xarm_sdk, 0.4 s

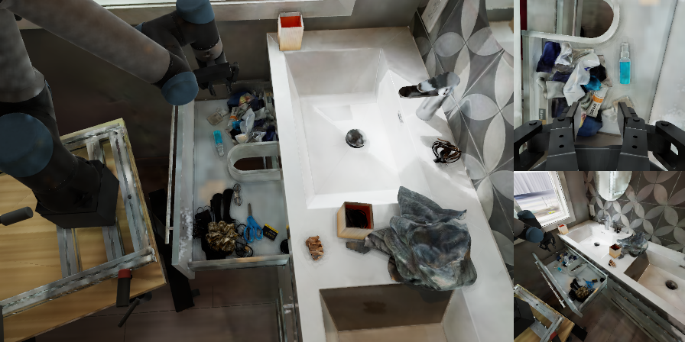R 395 283 30, 11 4 -99, -99 -12 -11, 36. Camera 453 -383 794, 4 45 -89, 100 -7 0
arm.set_servo_cartesian([395.2, 283.4, 30.5, -173.5, 1.6, -83.0])
arm.set_gripper_position(361)

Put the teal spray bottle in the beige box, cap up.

arm.set_servo_cartesian([351.7, 223.5, -68.5, -172.4, 0.3, -82.1])
